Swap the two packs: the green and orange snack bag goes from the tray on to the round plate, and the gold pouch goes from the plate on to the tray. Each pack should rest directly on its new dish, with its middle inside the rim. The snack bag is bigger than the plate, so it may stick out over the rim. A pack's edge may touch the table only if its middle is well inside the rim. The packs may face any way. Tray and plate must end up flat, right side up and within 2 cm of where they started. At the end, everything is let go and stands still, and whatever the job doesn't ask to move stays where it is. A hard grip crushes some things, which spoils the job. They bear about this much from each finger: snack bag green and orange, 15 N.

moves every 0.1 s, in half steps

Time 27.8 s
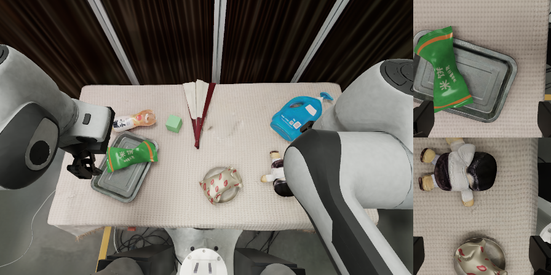C567 R557630288502600499498499400085e554545171 L431630293501600498498498400085e429544176

R476520500500494500500 L494520516496496500481
R454538501500486500500 L491538533492494501481
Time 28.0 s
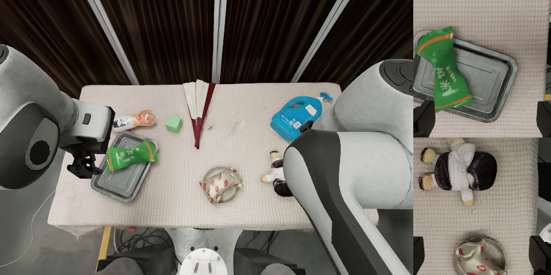C567 R556630288502600499498499400085e554545171 L431630293501600498498498400084e429544176

R448544501500484500500 L488544537490492501482
R436560500500482502500 L483560549484490500500
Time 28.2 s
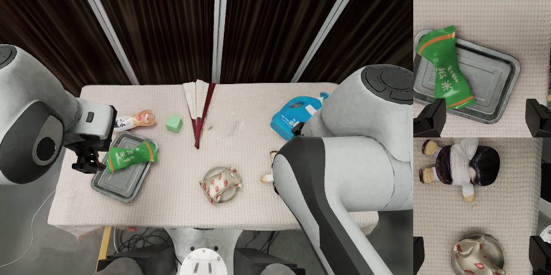C567 R552633288503600500504500400085e556545171 L431633295501600497499497400066e429542180

R430568501500482504500 L480566556482486500500
R423574502498480504500 L477572564480486500500
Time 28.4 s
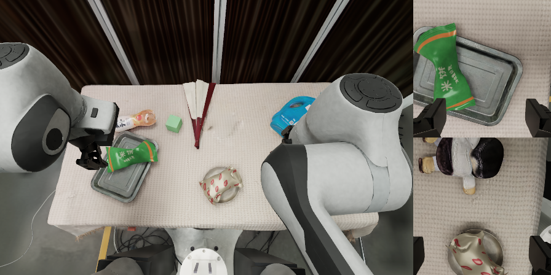C567 R549636288503600500507500400085e556544172 L430636297501600495501495400066e430540185

R439562502498484504500 L480558554484488500500
R439564502498482502500 L482562555484488500500
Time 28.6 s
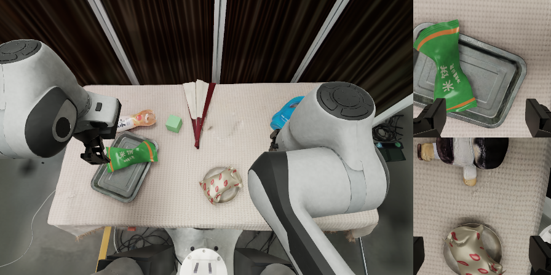C567 R543641289503600500513500401085e557543175 L428642302501599490504490401066e430538195

R438566502498482504500 L482564555484486498500
R430574501498478504500 L480568556484484498500
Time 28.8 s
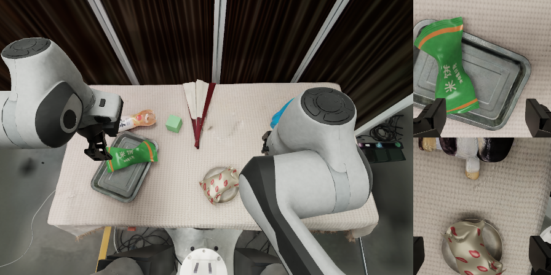C567 R539645289503600501517500401085e557542177 L427646305501599487506487401066e430537202

R444562500498482504500 L483556547486486499500
R444568500498482504500 L485562549484486498500
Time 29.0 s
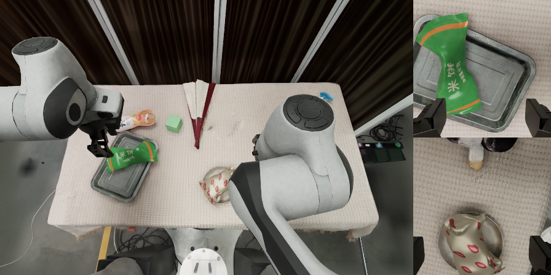C567 R534649289502600501522500402085e557541181 L426650308502599484508484402066e429536210

R442572500498480504500 L487566549484486498500
R434580499498478504500 L488574555484484496500
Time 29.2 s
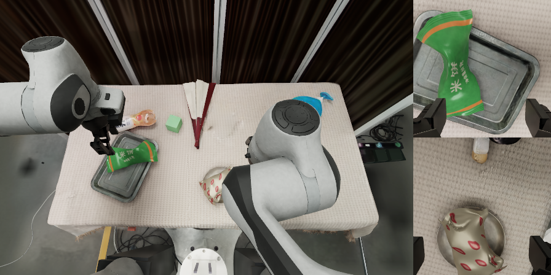C567 R530653289502600502526501403085e557540184 L425654311502598481511481402066e429537216

R446566499496482504500 L491562545486488497500
R446572499496482504500 L489568545486486497500
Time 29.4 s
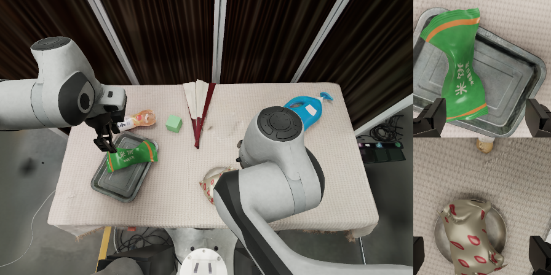C567 R526658289502600501531501405085e556538189 L424658314503597478513478403066e429538223

R446574499496482504500 L490570543484486496500
R446576501498482504500 L490570543486486497500
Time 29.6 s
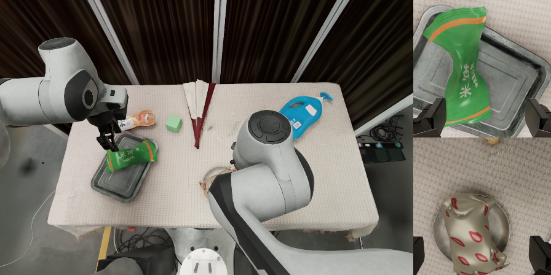C567 R523662290502600502535501406085e555538193 L424663316504597475515475404066e429539230

R450572497496482504500 L490564541486486497500
R458566496496484504500 L492558535488488497500
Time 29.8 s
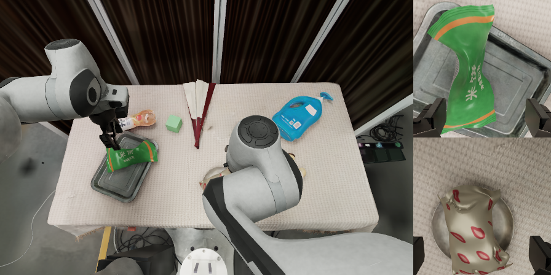C567 R520667290502600501539501408085e553537198 L423667318505596472517472406066e428541236

R466556497496488504500 L495550530490488497500
R472546499498490504500 L498542524492490497500
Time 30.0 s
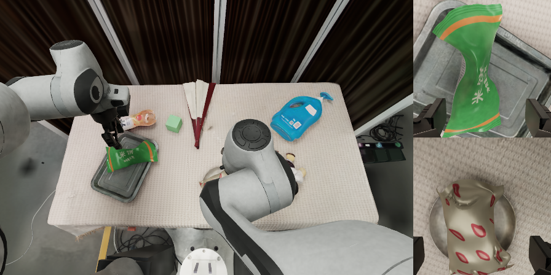C567 R518670289501600501541500409085e552537202 L422670320506595470518470406066e428542240

R476540500498492504500 L498534520492490497500
R478534500498492504500 L498528516494492497500
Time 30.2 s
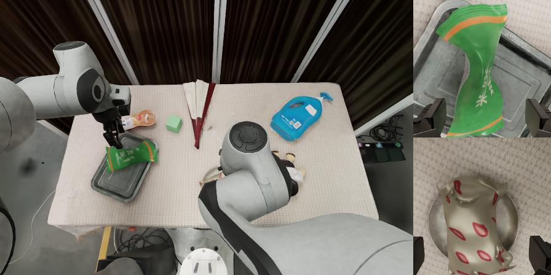C567 R517673289501600501543500410085e551537205 L422672321506595469519469407066e428543243

R480530498498492502500 L497526514494492497500
R480528500498492502500 L497524512494492497500
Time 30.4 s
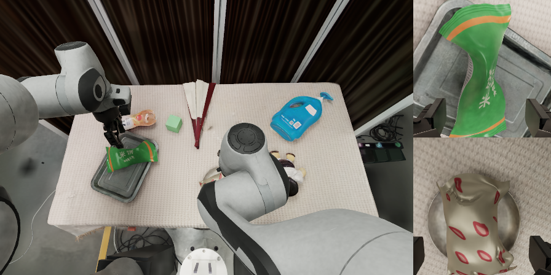C567 R516674289501600501544500410085e551537207 L422674322507595469519468407066e428544245

R480528500498494502500 L497524512494492497500
R482528500498494502500 L499524512494492497500
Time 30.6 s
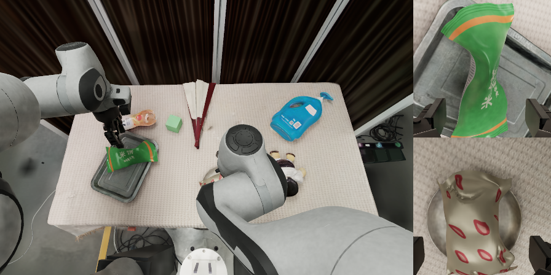C567 R515675289501600501545501411085e550537208 L422675322507594468520467408066e428545246

R484522500498494502500 L499520510494492497500
R488518503 L501516508496494498500
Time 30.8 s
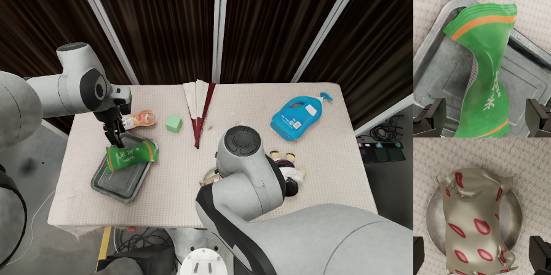C567 R514676289501600501546500411085e550537209 L422676323507594468520467408066e428545247

R490514503 L499512506496494498500
R492510503 L502508504496494498500
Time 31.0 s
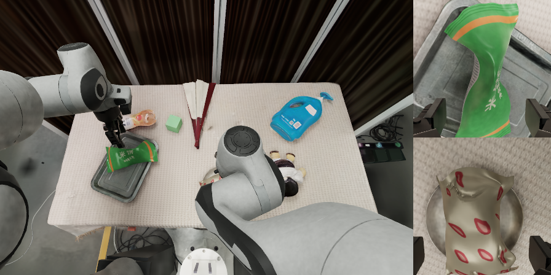C567 R514677289501600501546500411085e550537209 L422676323507594467521467408066e428545248

R492510503 L502506502496494498500
R492510501 L500506502496494498500
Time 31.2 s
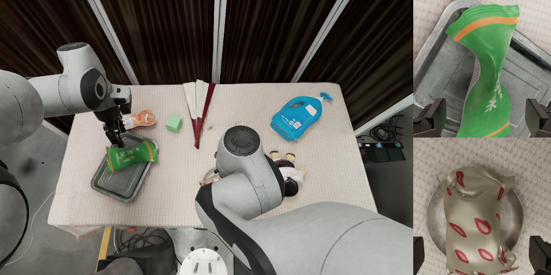C567 R514677289501600501547500412085e550537210 L422676323508594467521466408066e428546248

R492510501 L500506500
R494508501 L500506500
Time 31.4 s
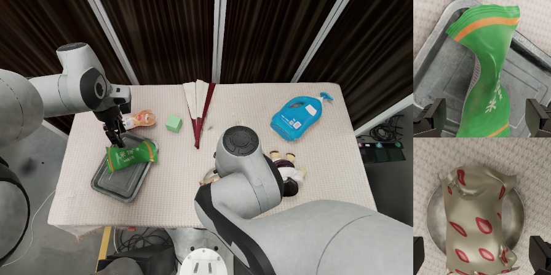C567 R513677289501600501547500412085e549537211 L422677323509594467522466409066e427546248

R496504502
hold
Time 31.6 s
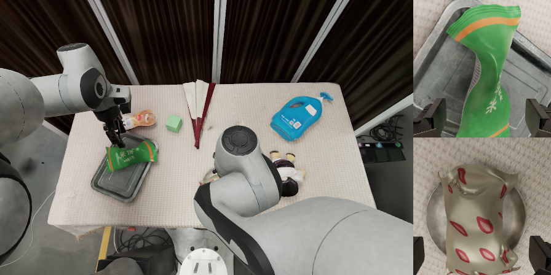C567 R513678289500600500548500412085e549537212 L422677323509594466523465409066e427546249

hold
hold
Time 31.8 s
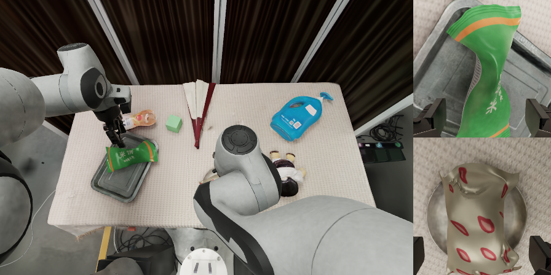C567 R513678289500600500548500412085e549537212 L422677324509594466523465409066e427546249

hold
R504498498
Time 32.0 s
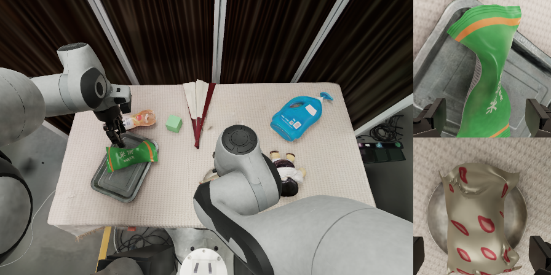C567 R513678289500600500548500412085e549537212 L422677324509594466523465409066e427546249

R504498498
R504498498
R504498498
R504498498
R504498498
R504498498
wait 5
R498520498 L501526488498500500500
R494542499 L504554480494500497500
R494544501 L504560478494500497500
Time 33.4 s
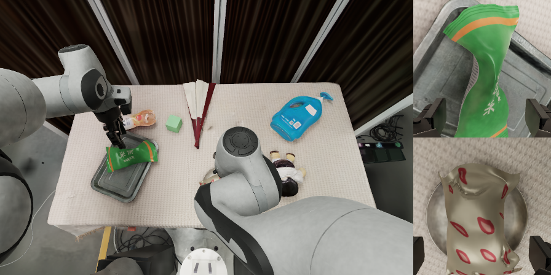C567 R513679289500600501548501412085e549537212 L422678323510593465523464410066e427547250

R494562501 L505582474
R493570505 L506590477
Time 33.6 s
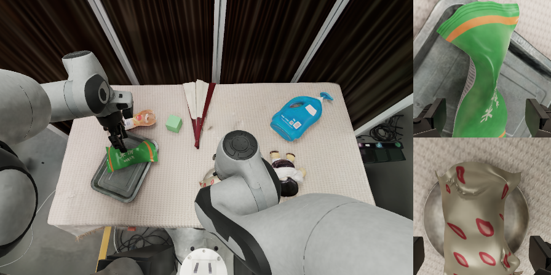C567 R513682289499600501548501412085e548537216 L422684320510592463523462411066e427548252

R493572505 L506588477
R495574506 L508576479
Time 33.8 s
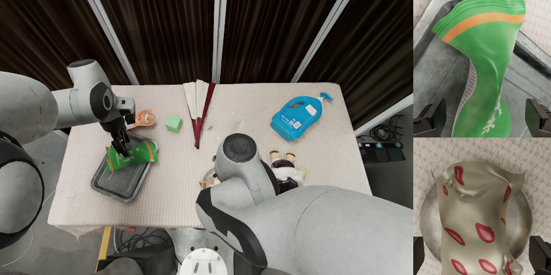C567 R513686289499600501548501412085e547538220 L423689318510592463524461411066e427549254

R495570506 L508562483
R493562507 L505550488
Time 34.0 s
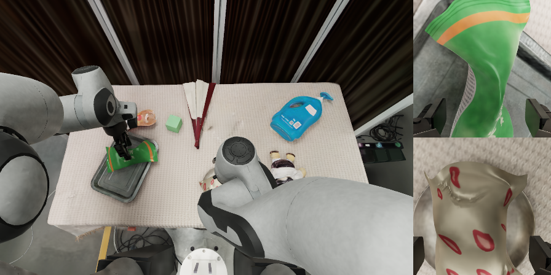C567 R513690288499600501549501413085e546539225 L423693317510592463524461411066e427551256

R493554509 L505540492
R493542511 L503532494
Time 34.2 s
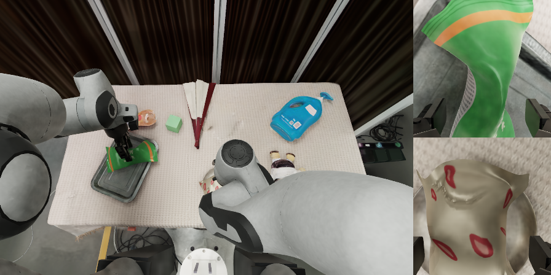C567 R513693288499600501549501413085e545540228 L423695316510592463524461411066e427551257

R495536514 L502524498
R494534516 L502520500
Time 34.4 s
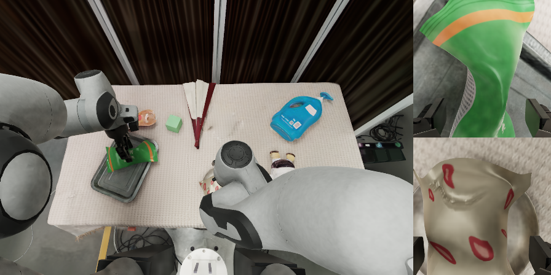C567 R513695288499600500549501413085e545540230 L423695316510592463524461411066e427551257

R497534514 L502518500
R495538514 L502518500
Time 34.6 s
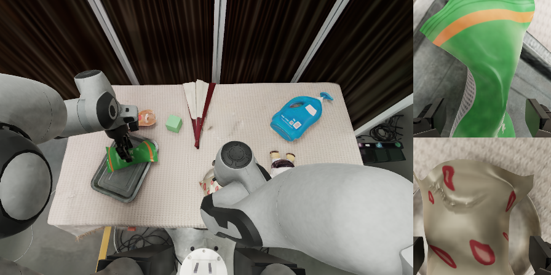C567 R513696288499600501549501413085e544541231 L423696316510592463524461411066e427551257

R495540512 L502518500
R493534511 L502516500
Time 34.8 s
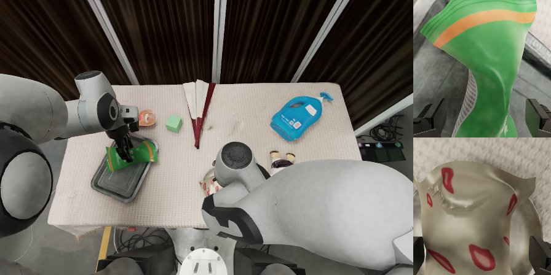C567 R513697288499600501548501413085e544541233 L424697316510592463523462411066e427552257

R493530511 L502512500
R491524509 L500506500
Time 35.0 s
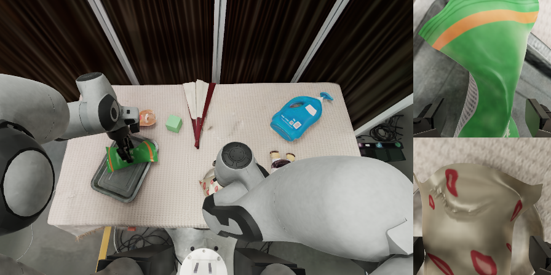C567 R513698288499600500548501412085e544542234 L424698316510592463522462410066e427552258

R491520509
R491518509
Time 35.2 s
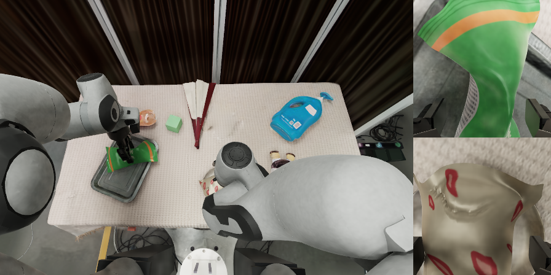C567 R513698289499600500548501412085e544542235 L424698316510592463522462410066e427552258

R491518509
R491518507
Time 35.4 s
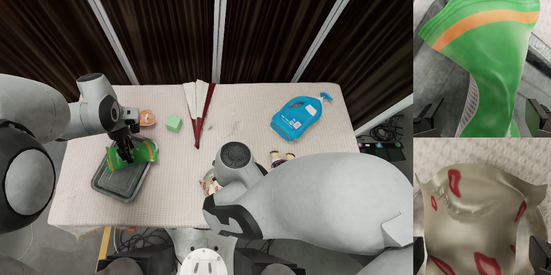C567 R513699289500600501548501412085e544543236 L424698316510592463522462410066e427552258

R493514505
R496508504
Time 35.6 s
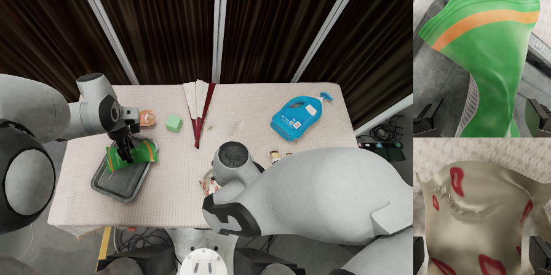C567 R512700289500600500548500412085e543543238 L424698316510592463522462410066e427552258

hold
hold
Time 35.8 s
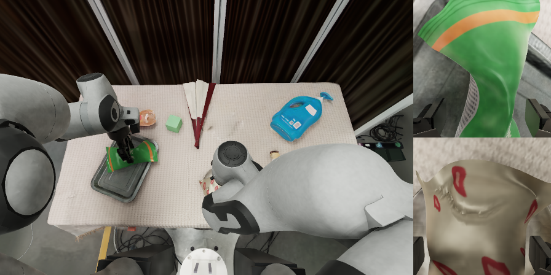C567 R512701290500600500547500412085e543544239 L424698316510592463522462410066e427552258

R502494500
R502494498
R502494498
R502494498
R502494498
R502494498
R502494498
R502494498
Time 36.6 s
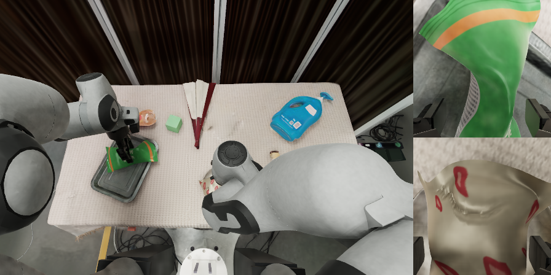C567 R512701290500600500547500412085e543544239 L423698316510593464522462410066e427552258

R502494498
R502496496
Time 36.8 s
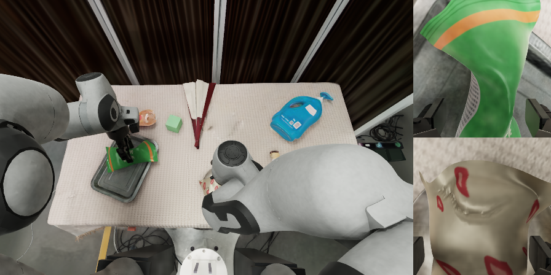C567 R512701290500600500547500412085e543544238 L423698316510593464522462410066e427552258

R503498494
R503500494
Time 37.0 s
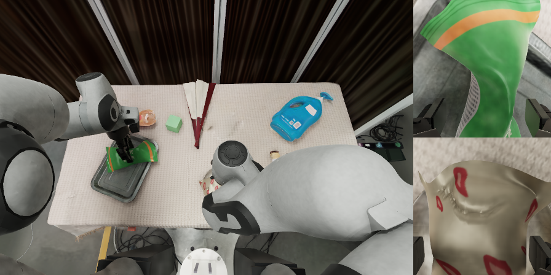C567 R512700290500600500547500412085e543544238 L424698316510593464522462410066e427552258

R503500494
hold
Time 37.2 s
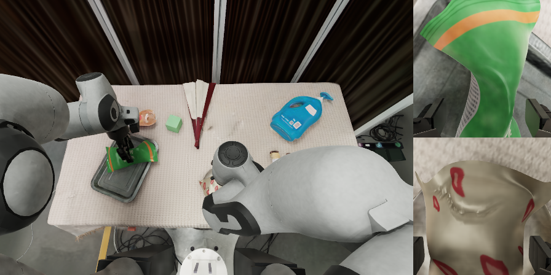C567 R512700290500600500547500412085e543544238 L424698316510593464522462410066e427552258

hold
hold
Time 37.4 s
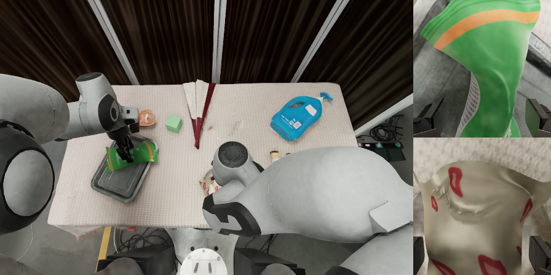C567 R512700289500600500547500412085e543543238 L424698316510593464522462410066e427552258

hold
hold
R500500500500500500460 L500500498498500500478
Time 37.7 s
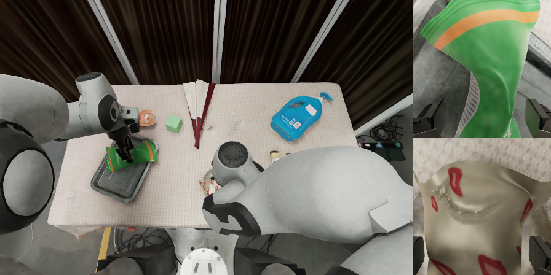C567 R512700289500600500547500412084e543543238 L424698316510593464522462410065e427552258

R500500500500500500460 L500500498500500500478
R500500500500500500462 L500500500500500500479
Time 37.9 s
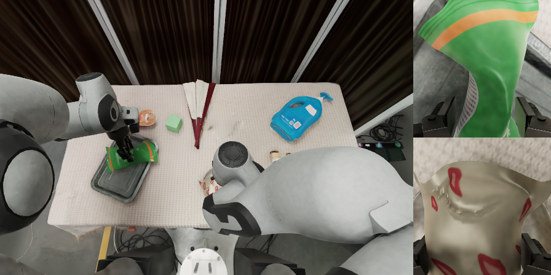C567 R512700290500600500547500412067e543543238 L424698316510592463522462410049e427552258

R500502500500500500478 L500500500500500500494
R500504498498500500482
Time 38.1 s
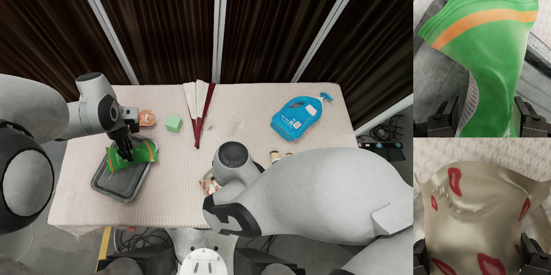C567 R512700290500600500547500412063e543543237 L424698316510592463522462410043e427552258

R500504500498500500482
R500504500498500500482
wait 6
R498484502 L500474502
R498464502 L500448502
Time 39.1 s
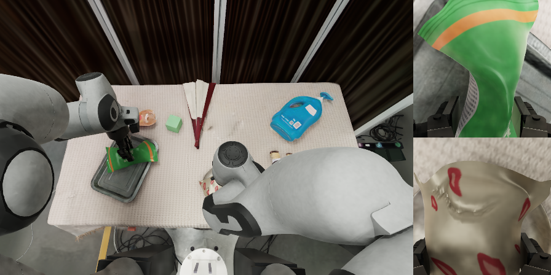C567 R512700289501600499547499412063e543543237 L424697316511592463522462410043e427551257

R500430502 L510404499
R502396504 L521368496
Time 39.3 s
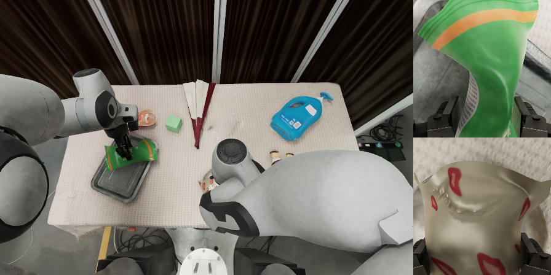C567 R512699289501600498546498411063e543543236 L424694316511592463522461410043e427550256

R519370506506496503490 L550368487
R536358504508496503490 L579384478
